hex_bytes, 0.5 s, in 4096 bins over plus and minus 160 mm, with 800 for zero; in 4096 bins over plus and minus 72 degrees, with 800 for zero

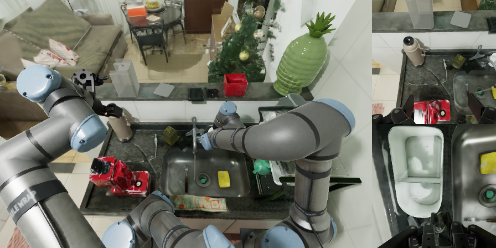R 152 931 636, -11 98 16, -9 15 -98, 22. L -305 494 432, -1 88 47, 100 2 -1, 87. Camera 1042, -2 79 62, 100 3 0

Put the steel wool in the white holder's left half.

8157588437F48087F9E7E80080080080080080000A
